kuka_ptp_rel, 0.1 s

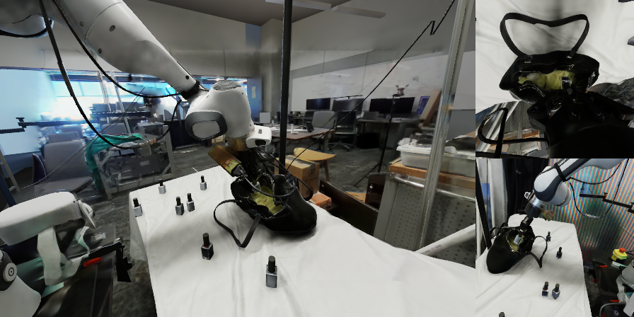R joints 1 18 -4 -120 37 157 -34, 666 -23 174, 38 19 -90, -1 98 21, 17. Camera 319 -472 435, 51 81 -30, 84 -54 -4

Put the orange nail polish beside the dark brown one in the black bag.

PTP_REL {A1 -0.10, A2 1.36, A3 0.44, A4 0.66, A5 0.82, A6 0.85, A7 -0.32}
GRIP(0.2)
